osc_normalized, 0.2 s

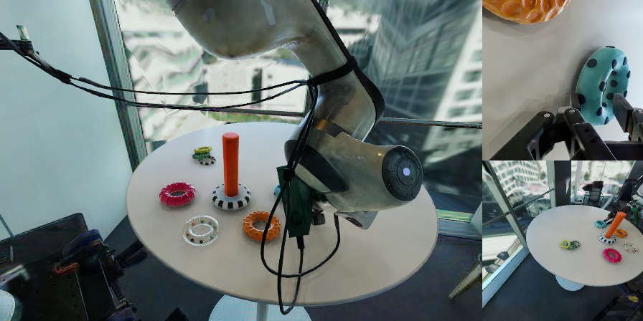R 652 -122 29, 34 66 -67, 30 60 74, 39. Camera 212 -419 417, 55 68 -48, 78 -63 1

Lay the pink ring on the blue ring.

[0.000, 0.000, -0.003, 0.000, 0.000, 0.000, 0.12]
